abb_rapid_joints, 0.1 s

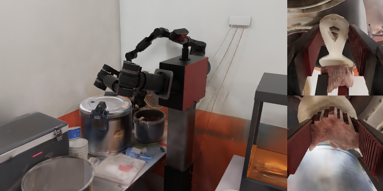R joints 15 66 107 53 -1 58 87, 523 -226 270, -14 7 -99, -98 -14 13, 49. L joints -6 92 18 -82 -44 51 74, 434 -168 234, 49 -42 -77, 56 83 -10, 32. Camera -763 1386 1045, 55 -76 -34, -81 -59 0
T_ROB_R: MoveAbsJ [15.0,66.4,106.9,53.2,-0.9,57.8,87.3], vmax, fine, tool0;
T_ROB_R: g_MoveTo 48.8;
T_ROB_L: MoveAbsJ [-6.0,91.8,17.9,-82.5,-44.0,51.3,73.7], vmax, fine, tool0;
T_ROB_L: g_MoveTo 32.4;

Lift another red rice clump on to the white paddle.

T_ROB_R: g_MoveTo 49.1;
T_ROB_L: MoveAbsJ [-5.8,91.8,18.1,-82.2,-43.1,51.0,73.3], vmax, fine, tool0;
T_ROB_L: g_MoveTo 0.0;
